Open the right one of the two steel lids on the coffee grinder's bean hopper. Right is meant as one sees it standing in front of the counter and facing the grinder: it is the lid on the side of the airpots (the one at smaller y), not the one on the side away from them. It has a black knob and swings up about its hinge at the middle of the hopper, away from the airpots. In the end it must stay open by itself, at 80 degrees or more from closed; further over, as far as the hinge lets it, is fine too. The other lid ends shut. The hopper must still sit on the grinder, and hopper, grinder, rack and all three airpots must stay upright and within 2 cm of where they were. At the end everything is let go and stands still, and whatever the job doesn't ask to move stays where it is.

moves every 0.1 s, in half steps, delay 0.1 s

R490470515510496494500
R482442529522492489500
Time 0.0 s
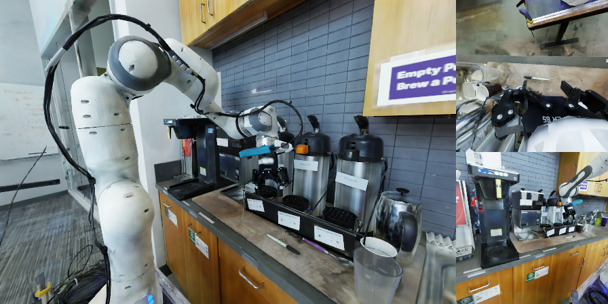C510 R535575405498594466434524571087e442470365

R470406551534488482500
R455382562545484478500
R445372568551482476500
R439372569553482475500
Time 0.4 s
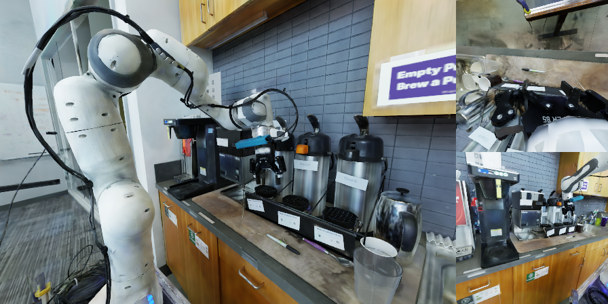C510 R534563412507598479433520571087e434469359

R439380569553482475500
R442388570553480475500
R444396573553480475500
R446400574551480476500
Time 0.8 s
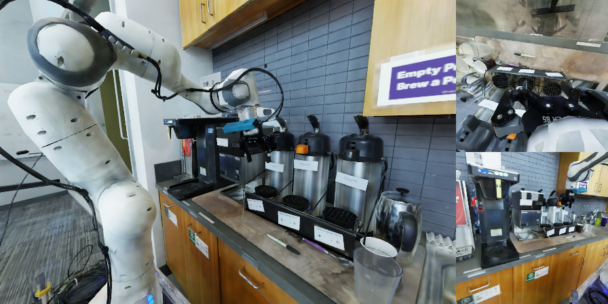C510 R528544423520598505429511569087e420470347

R449404575551480476500
R450406576551480476500
R453408577551480476500
R453412577551480476500
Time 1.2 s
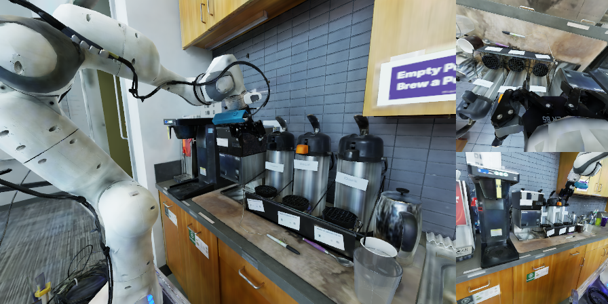C510 R522529435531590530424505565087e411474337

R454416579551480476500
R455418581551480476500
R456422582551480476500
R456426582551480476500
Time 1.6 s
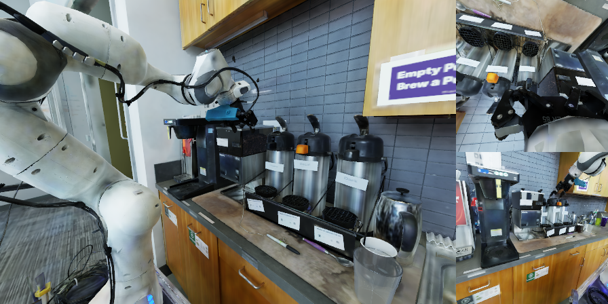C510 R517515448539575554419499559087e409477329

R459430583549480477500
R460432585549480477500
R464440580546480479500
R470446574542482480500
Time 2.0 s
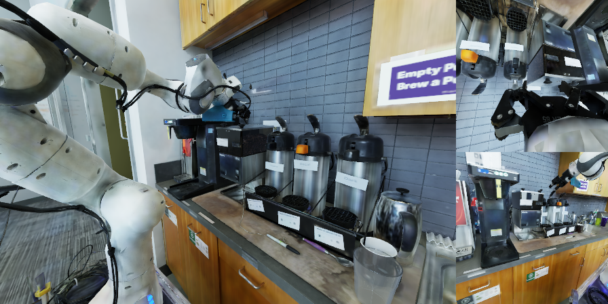C510 R511504461541554574414496551087e413478324

R480468549528488488500
R491484528515492494500
R500494512507496496500
R503494505
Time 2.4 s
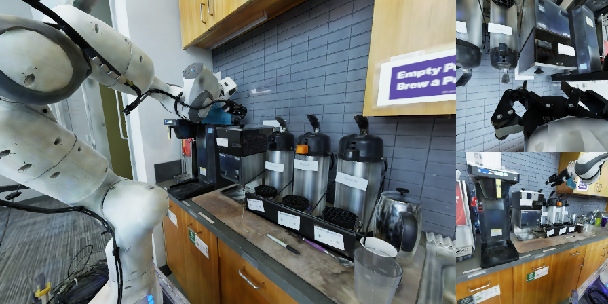C510 R507499468539541582411495545087e420478322

R502496503
R500496504
R500498504
hold
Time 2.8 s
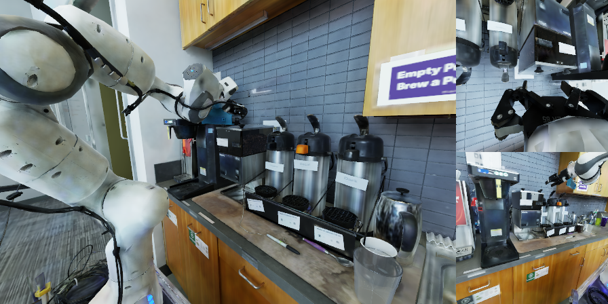C510 R508499469539539583411495545087e421478322

hold
hold
hold
hold
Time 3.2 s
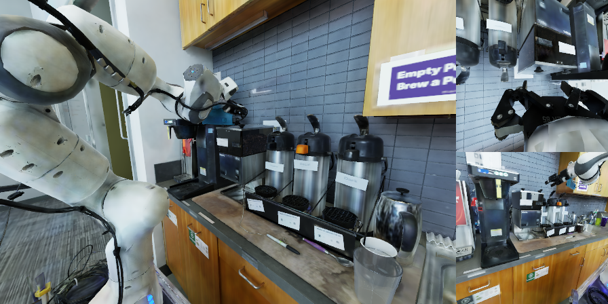C510 R508499469539539583410495544087e422478322

hold
R513514522
R527530545
R529534553
R538538568
R543534577
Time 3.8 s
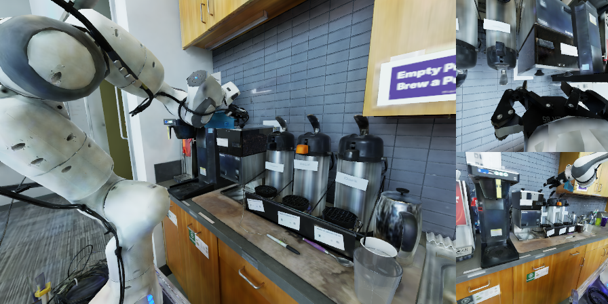C510 R510503473539539584410495544087e426476326

R537520562
R534514557
R532508553
R527502545
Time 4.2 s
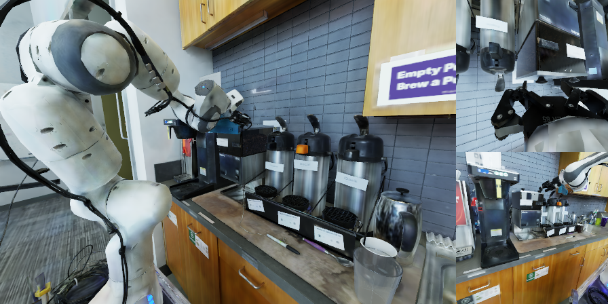C510 R514509481539539583410495544087e434473334

R524500537
R517494525500502500460
R512490516500502500460
R509488511502502499460
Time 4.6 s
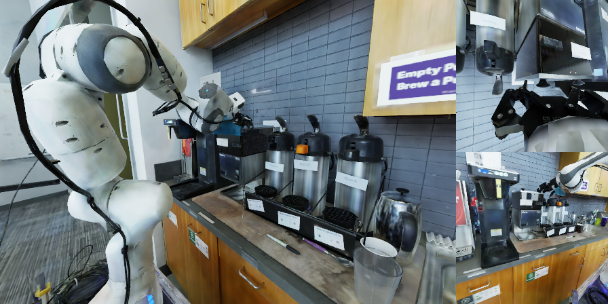C510 R516511486539539583410495544079e437472339

R507488508502500499460
R506488506501500502460
R506490506501500502460
R505490504500500500460
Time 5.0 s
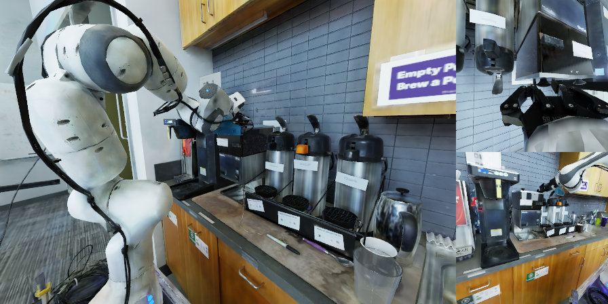C510 R517510486539539583411495544040e437471340

R502494503500500500464
R502494503500500500464
R502494503500500500464
R502494503
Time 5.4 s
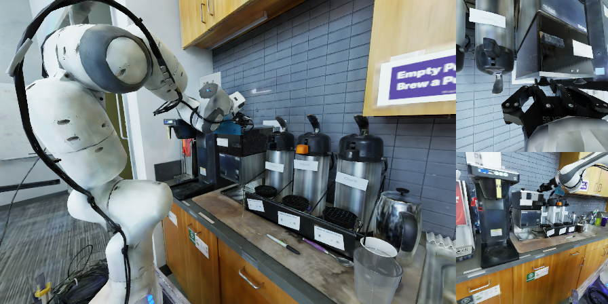C510 R517510486539539583411495545036e437471340

R502494503
R502494503
R501496502
R501488502492500495490
R499482503483500487490
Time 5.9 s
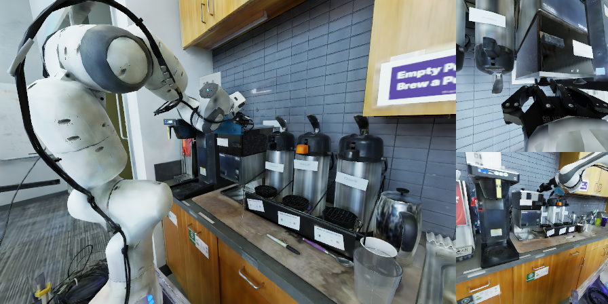C510 R517510486540539583411496545036e437471341

R498472504472500477490
R497466507463502469490
R493464509459502466490
R493464511458504465490
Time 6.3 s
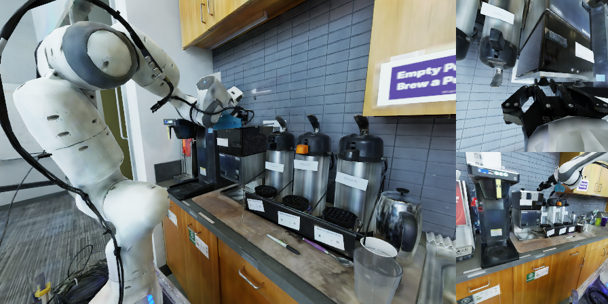C510 R517507487543546578411511543036e428470345

R491464512458504465490
R490466515458504465490
R487468517458504465490
R485470518458504465490
